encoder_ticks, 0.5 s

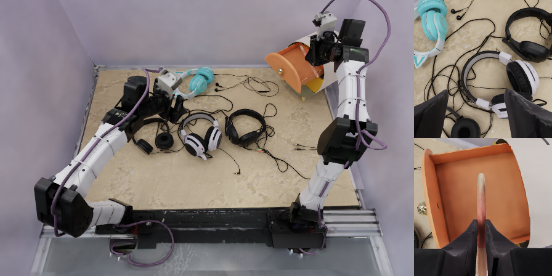R joints -13 114 120 -42 -25 -23, 541 -364 286, 81 25 -54, 35 -93 8, 8. L joints -22 74 64 -17 20 10, 348 109 255, 64 -63 -43, -70 -71 0, 63. Camera -161 15 954, 48 0 -88, -1 -100 0
1900,3347,3418,1575,1760,1787,8,1801,2889,2776,1856,2276,2165,63

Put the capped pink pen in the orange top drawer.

1908,3431,3502,1620,1764,1786,0,1801,2889,2776,1856,2276,2165,63
